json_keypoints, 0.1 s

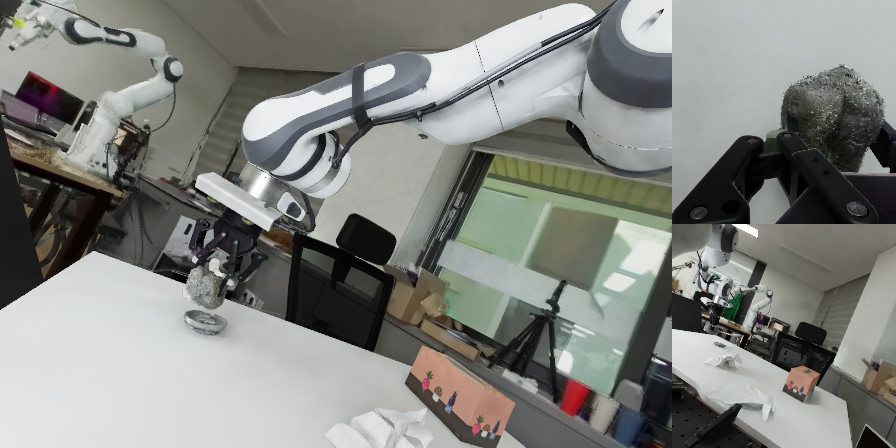R 657 432 110, 10 4 -99, 41 91 8, 54. Camera 43 465 261, 95 -31 7, -30 -85 44
{"arm": {"points": [645.0, 426.9, 229.5, 642.3, 398.4, 107.3, 672.5, 465.3, 113.2]}}

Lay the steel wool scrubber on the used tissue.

{"arm": {"points": [587.2, 346.8, 285.0, 586.4, 336.2, 164.3, 607.1, 362.0, 166.4]}}
